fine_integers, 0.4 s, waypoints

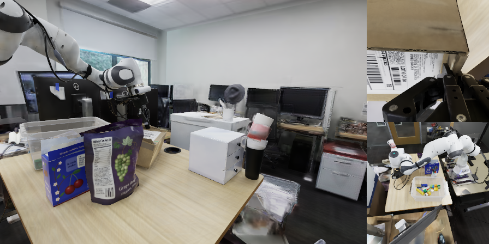R 764 76 126, 16 -25 -96, 85 53 0, 7. Camera 126 -591 351, 80 56 -21, 58 -82 4
76350,7634,12639,13861,25149,-2069,746

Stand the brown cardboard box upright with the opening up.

74742,8368,10414,13935,25208,-2048,4
